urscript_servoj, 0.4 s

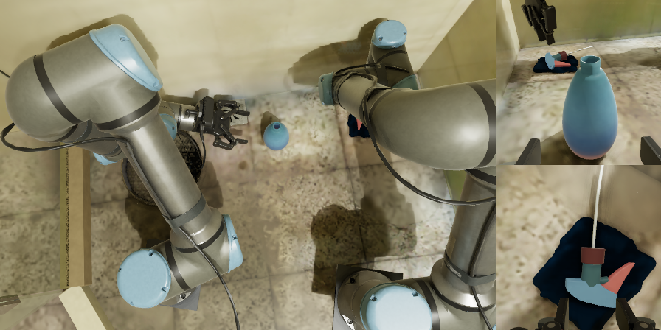R joints -75 -130 -105 -42 85 151, 584 -252 89, -12 -12 -99, -70 71 0, 46. L joints -58 -134 -128 -54 35 141, 450 115 103, 7 -92 -38, -100 -7 0, 88. Camera 78 -6 1171, 23 10 -97, 13 -99 -7
servoj([-1.3044, -2.2688, -1.8280, -0.7371, 1.4855, 2.6293]) # right
rq_move(122) # right
servoj([-1.0187, -2.3383, -2.2253, -0.9461, 0.6099, 2.4696]) # left
rq_move(0) # left

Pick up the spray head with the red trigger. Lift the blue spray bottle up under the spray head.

servoj([-1.3062, -2.3034, -1.8307, -0.6971, 1.4862, 2.6315]) # right
servoj([-1.0513, -2.3692, -2.2256, -0.8966, 0.5845, 2.4378]) # left
